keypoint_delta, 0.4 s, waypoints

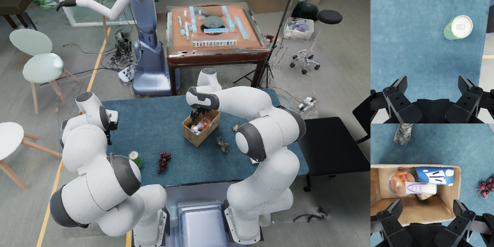R 60 961 689, -11 99 -11, -67 -16 -73, 85. L -427 920 536, 0 100 0, 9 0 -100, 85. Camera 1169, -2 83 56, 100 2 0

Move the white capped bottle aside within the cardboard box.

R496505510502503497496497492 L501500499500499496499499505
